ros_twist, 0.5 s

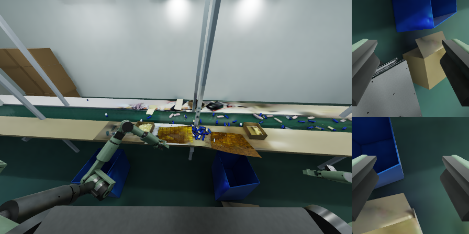R 374 -850 154, 47 -16 -87, -31 -95 1, 54. L 555 92 167, 3 -66 -75, -24 -73 64, 53. Base. Head 0 37. Camera 102 2 818, 79 1 -61, 1 -100 0

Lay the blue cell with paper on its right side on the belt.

right_twist: {linear: {x: 0.000, y: 0.000, z: 0.000}, angular: {x: 0.00, y: 0.00, z: 0.00}}
right_gripper: {position: 0.053}
left_twist: {linear: {x: 0.000, y: 0.000, z: 0.000}, angular: {x: 0.00, y: 0.00, z: 0.00}}
left_gripper: {position: 0.053}
cmd_vel: {linear: {x: 0.050, y: 0.007}, angular: {z: 0.029}}
head: {pan: 0.00, tilt: 0.00}
